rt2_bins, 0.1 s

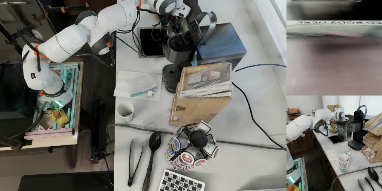R 763 345 94, 17 2 -99, -10 100 0, 63. Camera 473 -572 1002, 4 45 -89, 100 -8 0

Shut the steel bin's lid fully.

0 127 128 130 128 128 128 75
